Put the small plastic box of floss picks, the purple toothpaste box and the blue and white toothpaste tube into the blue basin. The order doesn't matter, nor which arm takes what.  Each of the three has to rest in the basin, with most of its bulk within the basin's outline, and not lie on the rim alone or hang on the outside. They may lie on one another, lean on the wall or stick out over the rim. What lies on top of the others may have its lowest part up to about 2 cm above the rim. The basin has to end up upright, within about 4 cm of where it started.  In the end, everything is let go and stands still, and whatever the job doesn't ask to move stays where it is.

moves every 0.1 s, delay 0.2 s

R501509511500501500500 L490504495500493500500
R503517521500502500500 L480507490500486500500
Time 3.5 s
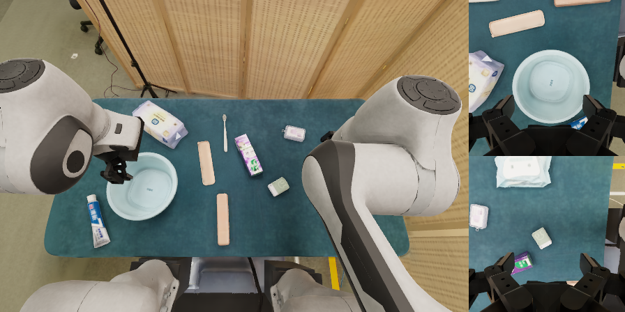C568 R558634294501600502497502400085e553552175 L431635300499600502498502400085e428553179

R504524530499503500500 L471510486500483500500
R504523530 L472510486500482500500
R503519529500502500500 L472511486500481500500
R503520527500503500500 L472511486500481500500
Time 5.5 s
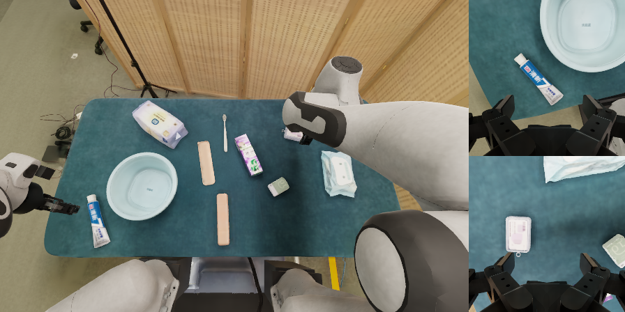C568 R564678347500600500480500402085e557553246 L375655272500600500598500479085e447553185

R503517523 L471511487500481500500
R503515519500502500500 L472510487500481500500
R502511515 L471510487500482500500
R502508513 L474509488500484500500
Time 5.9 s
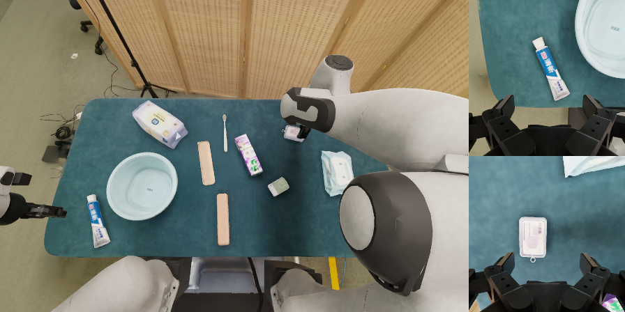C568 R565685356500600500477500403085e558559256 L363659266500600500600500508085e445549193

R501505507499501500500 L483507492499490500500
R501505506 L487505495499492500500
R501505506 L488504496500491501500
R501506507 L487504494500493501500
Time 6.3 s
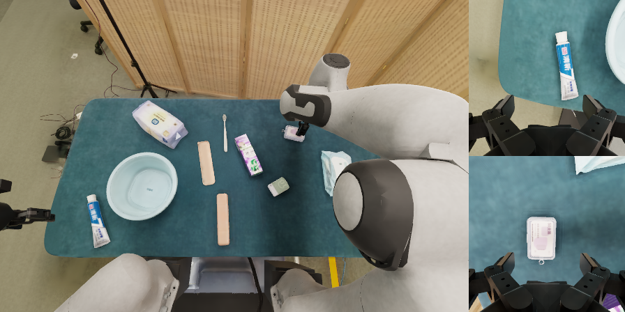C568 R566687360500600500476500403085e558562260 L356662263501600500597500526085e441547199

R500503504 L490504495500494500500
R500501502 L492503497500495500500
L491503497500495500500
L495503498500497500500
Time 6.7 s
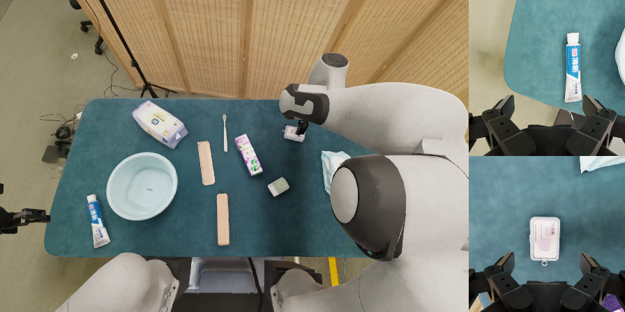C568 R566689361500600500476500403085e558563262 L351663261500600500594500535085e439546201

L495502498
L494502498
L493503497
L495503498
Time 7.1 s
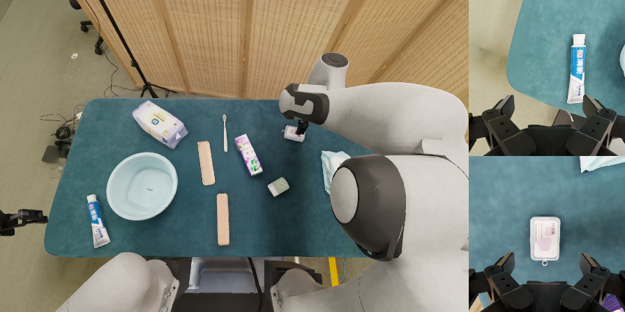C568 R566689361500600500476500403085e558563262 L349664260500600500593500538085e438546202

L497501499
hold
hold
hold
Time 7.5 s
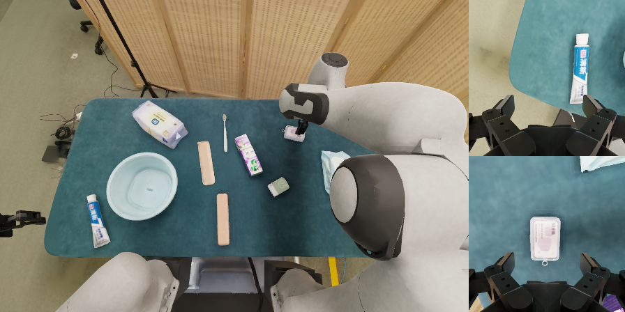C568 R566689362500600499476500403085e558564262 L348665259500600500593500538085e437545203

hold
R501513501
R503527503
R503536504
R502534503
R500523502
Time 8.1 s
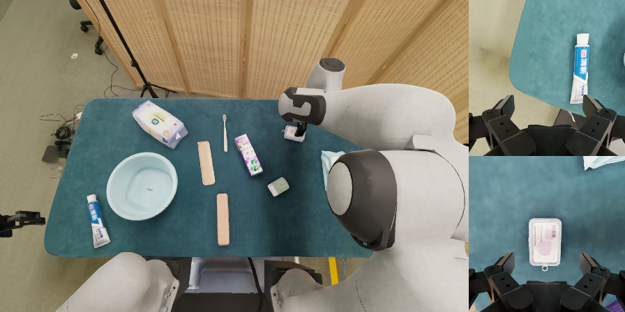C568 R567698362501600499476499403085e559567266 L348665259500600500593500537085e436545203

R500519501
R500516501
R500514501
R500511501
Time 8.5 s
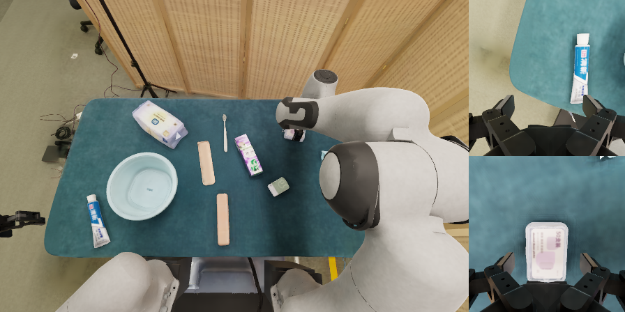C568 R567707362501600499476499403085e559572271 L348665259500600500593500537085e436545203

R500510501
R500507501501500501460
R500503501501500501460
R500498501501500501460
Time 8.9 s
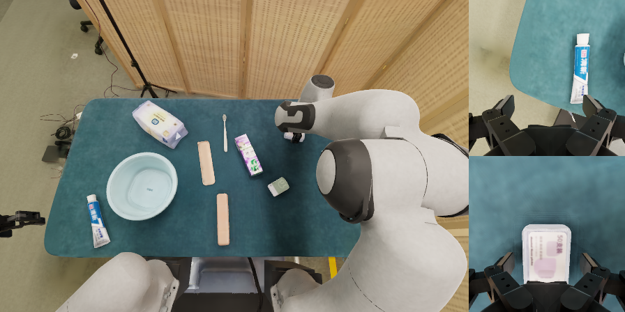C568 R567711362500600499476499403082e559574273 L348665259500600500593500537085e436545203

R499498500500500500460
R499494500500499500460
R500490499500500500460
R501476499500500500460
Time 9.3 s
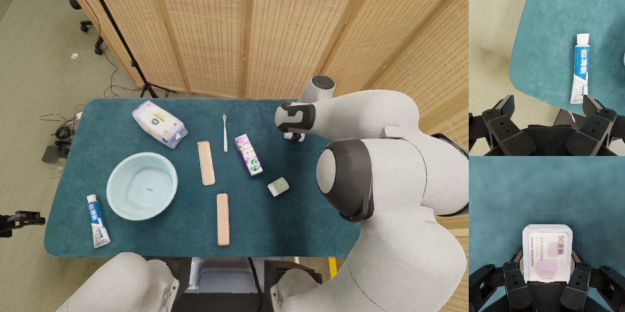C568 R567711363500600500476500403054e559573272 L348665259500600500593500537085e436545203

R501465498500500500460
R500475498
R500492498
R500507499
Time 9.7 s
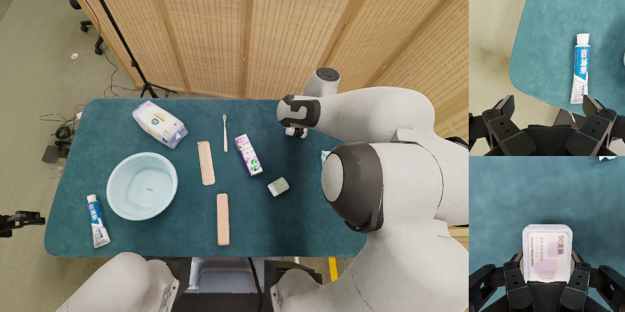C568 R567699363500600500476500403054e559570269 L348665259500600500593500537085e436545203

R501504501
R501498502
hold
hold
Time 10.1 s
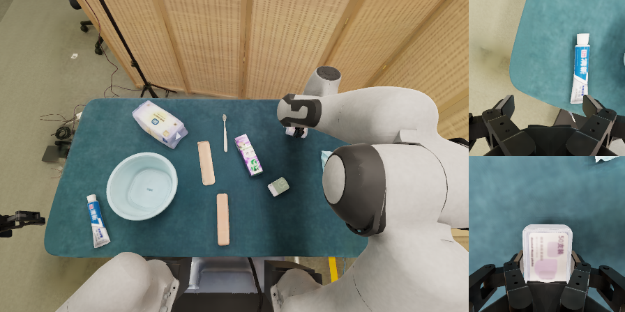C568 R567701363500600500476500403054e559569268 L348665259500600500593500537085e436545203

hold
hold
R500482500
R499465499
R491451495500501500490
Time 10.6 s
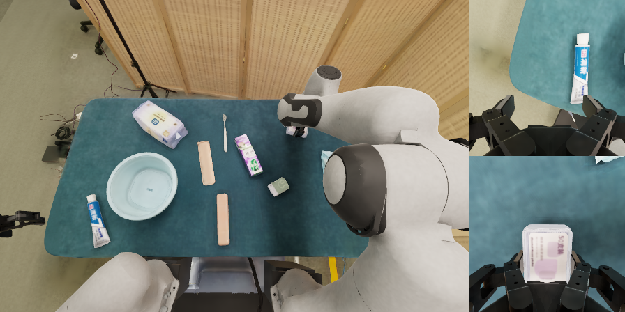C568 R567700363500600500476500403054e559567266 L348665259500600500593500537085e436545203

R483453491500502500490
R473473487500503500490
R470486487
R469497486499502500490
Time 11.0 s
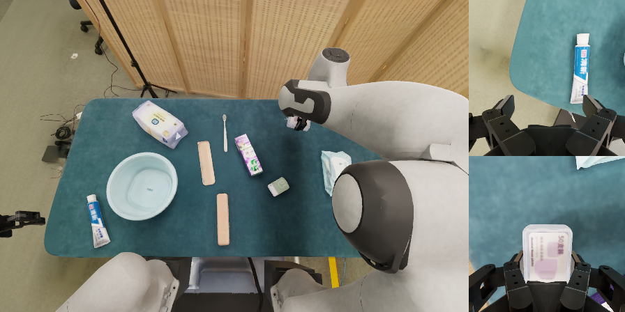C568 R561681360500600500474500403054e557560258 L348665259500600500593500537085e436545203

R469499487500503499490
R468500486500503499490
R467500485501503500490
R468500486
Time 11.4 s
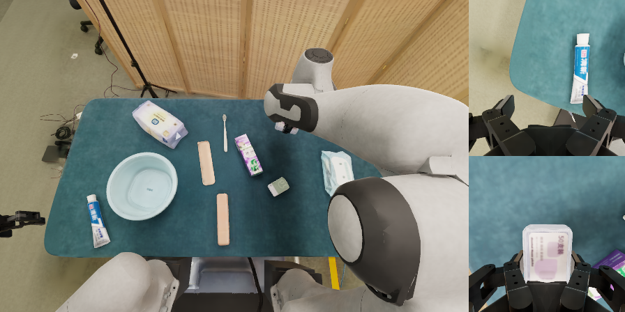C568 R548681355500600499471499404054e553557253 L348665259500600500593500537085e436545203

R469499487501502500490
R467500486500503500490
R467500487
R468500486500503500490
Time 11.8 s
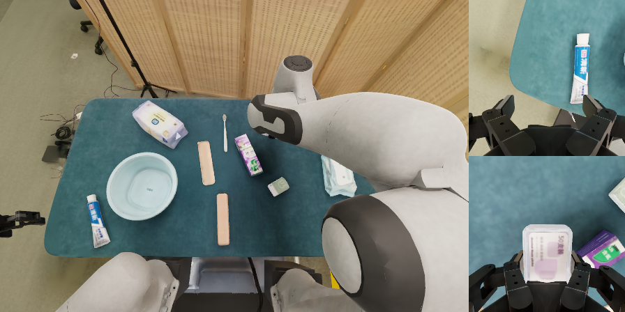C568 R534681349500600500468500405054e550555250 L348665259500600500593500537085e436545203

R469499487501503500490
R468499486501503500490
R467500486
R468500487500502499490
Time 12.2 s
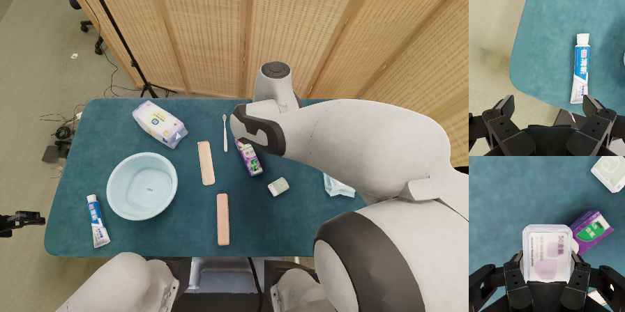C568 R520680343499600500464500407054e546554248 L348665259500600500593500537085e436545203

R468500488500503500490
R468500487
R469500486500503500490
R468499486500503500490
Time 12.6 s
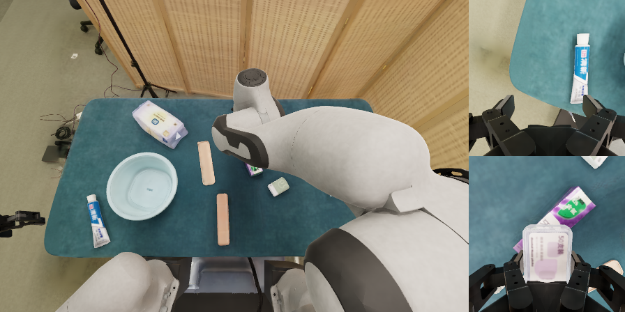C568 R507681338500600500462500408054e543553246 L348665259500600500593500537085e436545203

R467499486500503500490
R468499487
R469500487500502500490
R468500488500503499490
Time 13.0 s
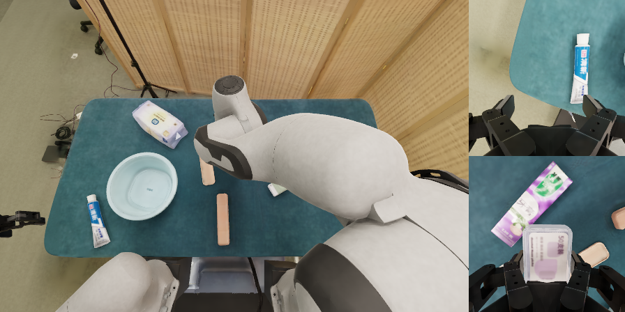C568 R493680332499600500458499409054e540553245 L348665259500600500593500537085e436545203

R467501488500503499490
R467501488500503500490
R468501488
R468501487500502500490
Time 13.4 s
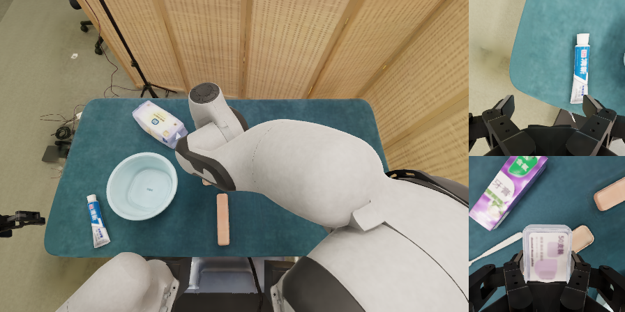C568 R479680326500600500455500411054e536554244 L348665259500600500593500537085e436545203

R466500488500503500490
R466500488500503499490
R468500488500503499490
R468501488
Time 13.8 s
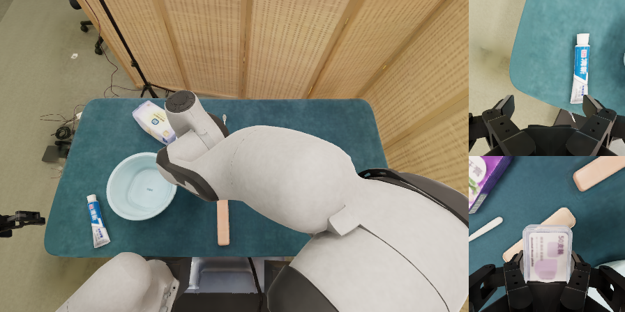C568 R466680321500600500452500412054e532555244 L348665259500600500593500537085e436545203

R467501487500502500490
R467501488500503500490
R467501488
R467501488500502500490
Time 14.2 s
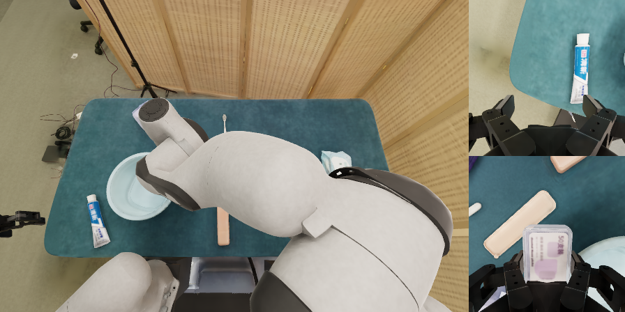C568 R453680315500600500449500414054e527557245 L348665259500600500593500537085e436545203

R467501488500503500490
R467500488500503500490
R467500488500503499490
R467501488
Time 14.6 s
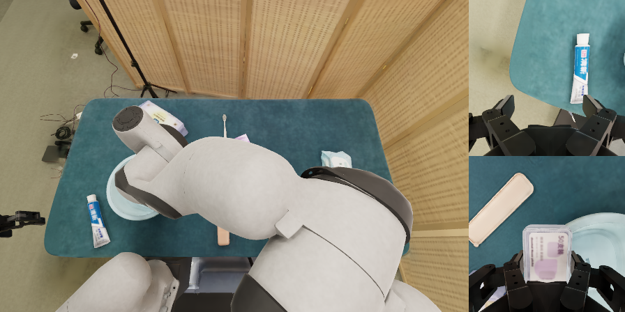C568 R439680310499600500446500416054e522560246 L348665259500600500593500537085e436545203

R467501488500502500490
R467505488500503500490
R468507488
R470515489500503499490
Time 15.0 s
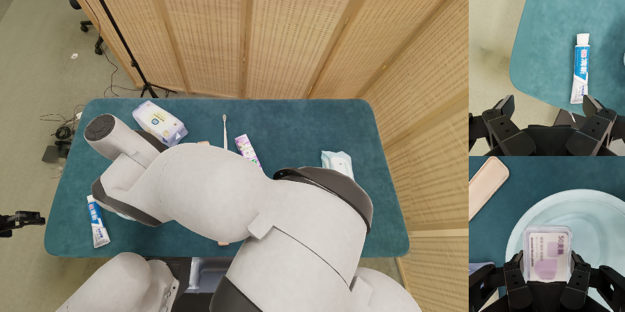C568 R426681304499600500443500418054e515565247 L348665259500600500593500537085e436545203

R473520491500503500490
R481528495
R485532497
R492534499
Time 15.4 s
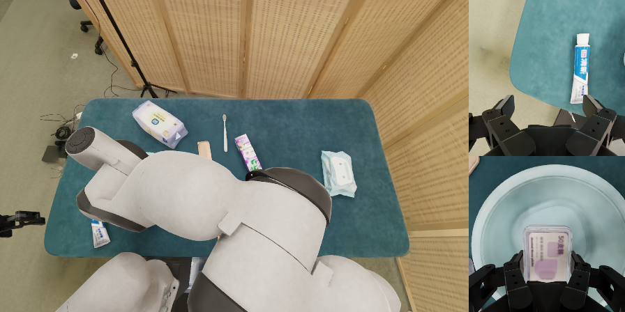C568 R415688299500600499441500419054e508571249 L348665259500600500593500537085e436545203

R495530500
R498518501
R499513501
R499513501
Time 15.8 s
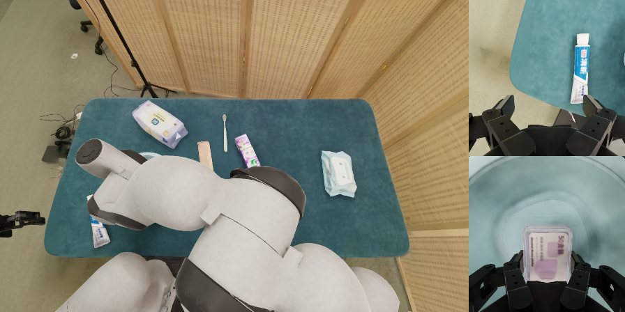C568 R413701299500600499441499419054e504577252 L348665259500600500593500537085e436545203

R499515501
R498514501
R498508501
R498507500e493504495
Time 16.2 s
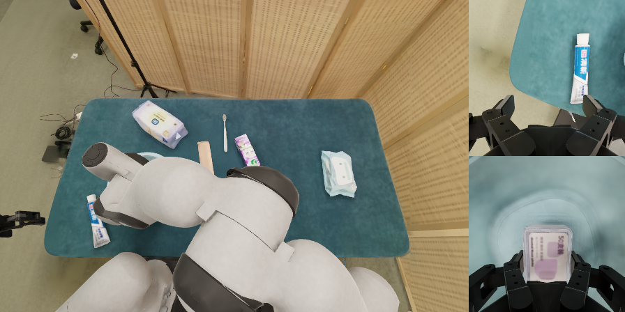C568 R413706299500600499441499419054e502580252 L348665259500600500593500537085e436545203

R499506500e493503495
R498507500
R498506500
R499508501
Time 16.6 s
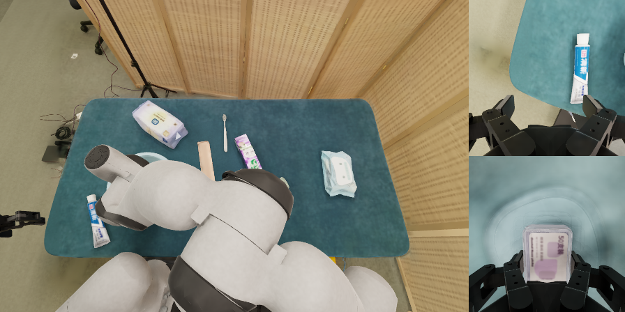C568 R413708299500600500441500419054e500581252 L348665259500600500593500537085e436545203

R499507500
R499504500
hold
hold
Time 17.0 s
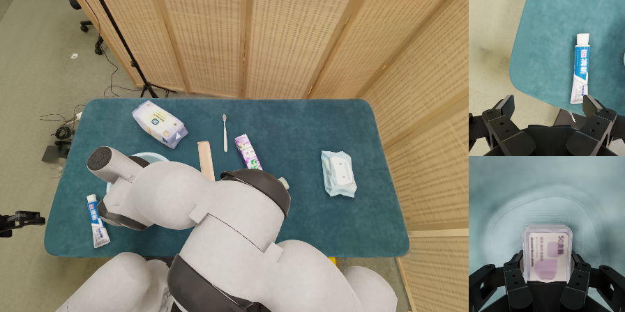C568 R413710299500600500441500419054e500582252 L348665259500600500593500537085e436545203

hold
R499500501500500500529
R499500501500501500529
R499500501500501500529
R500499500500500500522
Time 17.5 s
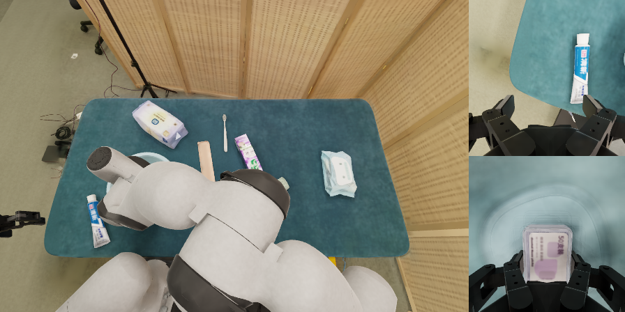C568 R413710299500600500441500419062e500582252 L348665259500600500593500537085e436545203

R500482499500500500513
R500465500500500500505
R503447499
R504444498499501499500
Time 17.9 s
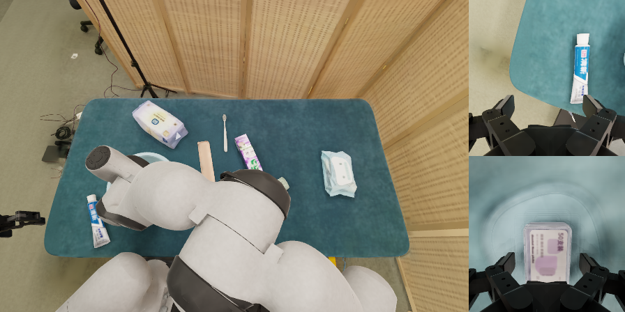C568 R412704300500600501441500419083e501579251 L348665259500600500593500537085e436545203

R515456502499504500500
R523467506499506500500
R533484510500506500500
R534493510500505500500
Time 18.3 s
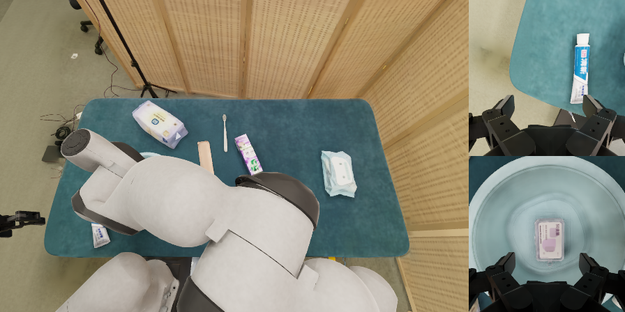C568 R417684301500600500437500422083e508570247 L348665259500600500593500537085e436545203

R533499509500505500500
R533500509500505500500
R534498510500505500500
R533499510500504501500
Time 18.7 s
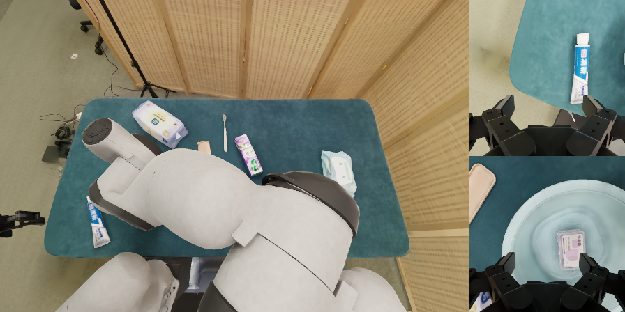C568 R430683306501600500431501428083e515564245 L348665259500600500593500537085e436545203

R534500510500504501500
R534500510500505501500
R533499510500505500500
R532498510500505500500
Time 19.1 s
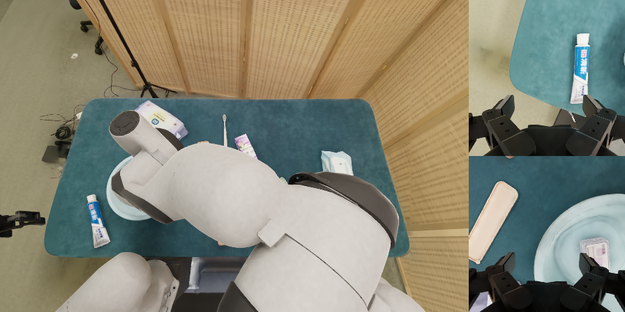C568 R444683311500600500426500433083e521560244 L348665259500600500593500537085e436545203

R533499510500505500500
R534500509500504501500
R534500509500504501500
R533499509500505501500
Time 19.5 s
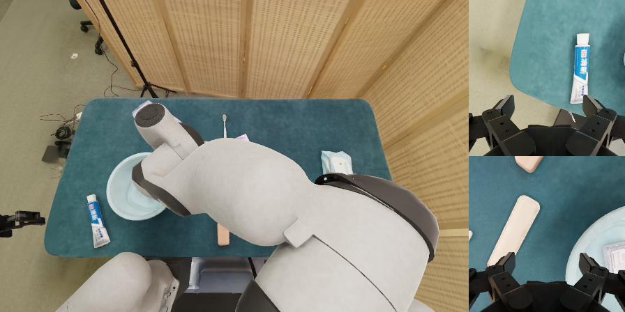C568 R458683316501600500422500438083e526557243 L348665259500600500593500537085e436545203

R533499510500505500500
R533499510500505500500
R533500510500505500500
R532499510500504501500
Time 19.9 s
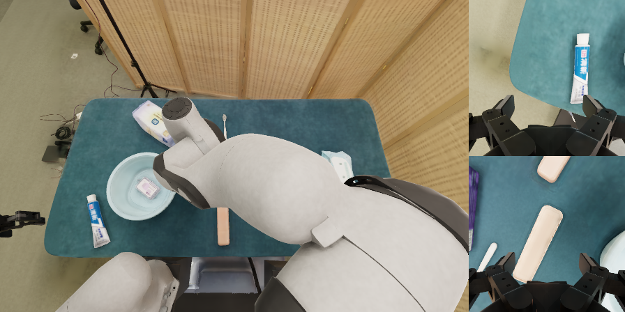C568 R470683320500600500418500443083e530555242 L348665259500600500593500537085e436545203

R533499510500504500500
R533499510500505500500
R533501509500505500500
R532502509500504501500
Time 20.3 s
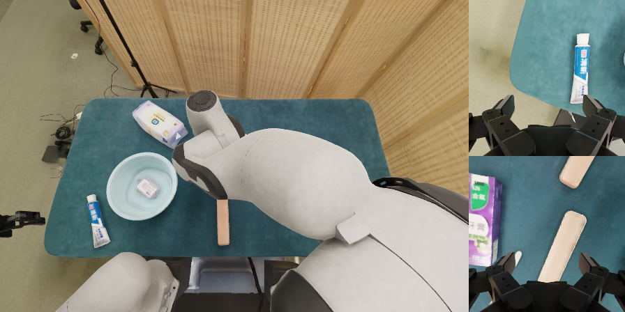C568 R485682325501600500413500450083e535553242 L348665259500600500593500537085e436545203

R532504510500504501500
R532505510500505500500
R530506509500505500500
R526507508500504500500
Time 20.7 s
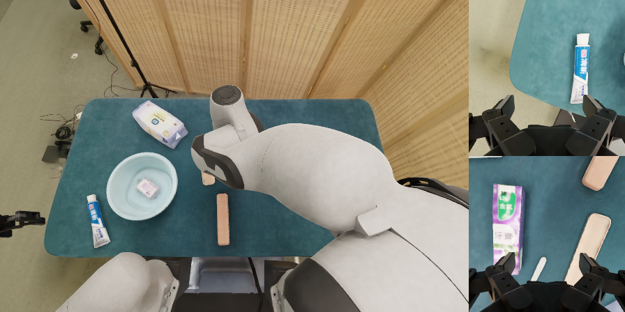C568 R498684330500600500410500456083e538553243 L348665259500600500593500537085e436545203

R516506505
R512505504500502500500
R511505503
R512505504501502500500
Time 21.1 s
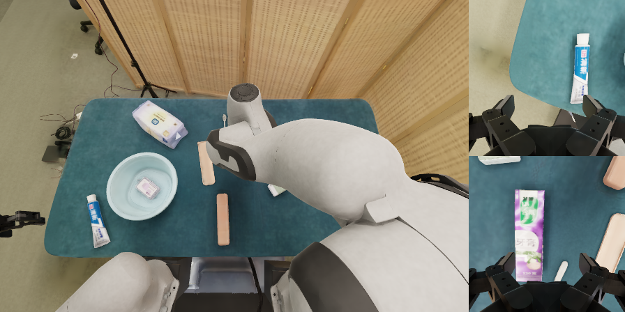C568 R506686332500600500408500460083e540553244 L348665259500600500593500537085e436545203

R511505503
R507503502500501501500
R507503501
R505502502
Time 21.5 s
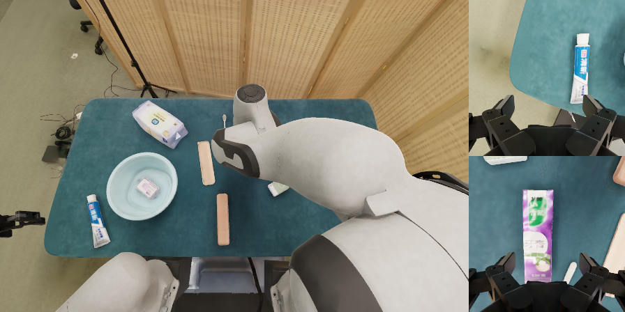C568 R511688334500600500408500462083e540554245 L348665259500600500593500537085e436545203

R504503502
R504503502
R507503502
R505502502
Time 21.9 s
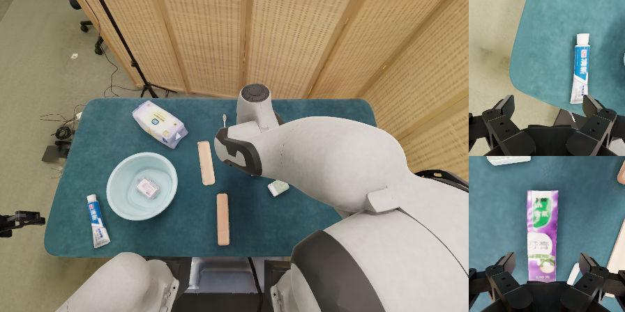C568 R513689334500600500407500462083e541554246 L348665259500600500593500537085e436545203

hold
hold
hold
hold
